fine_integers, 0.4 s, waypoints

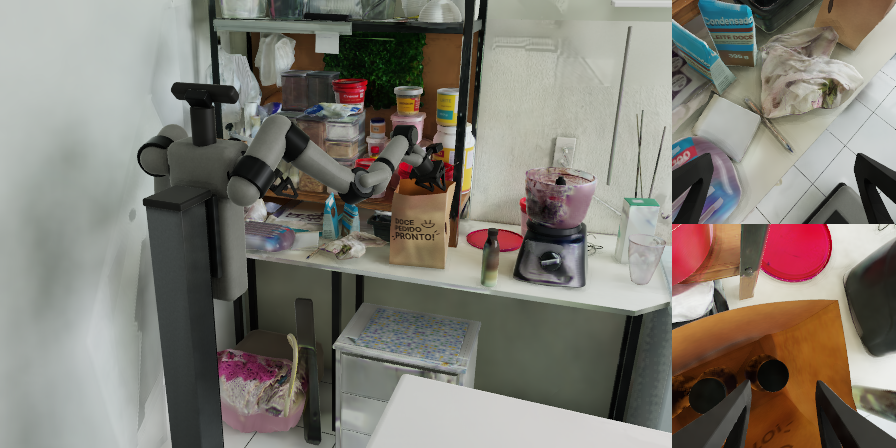R 638 -447 258, 52 -35 -78, -26 -93 24, 40. L 462 -7 243, 55 -50 -67, -68 -73 0, 89. Base. Camera -1258 -914 838, 86 37 -34, 40 -92 0
63839,-44675,25823,26884,-2636,8360,4047,46229,-747,24281,24470,-9624,10918,8912,0,0,0

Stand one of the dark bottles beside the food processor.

64601,-45379,23556,26397,-6000,8160,4056,46259,-701,24337,24466,-9624,10919,8911,-15,-23,-4
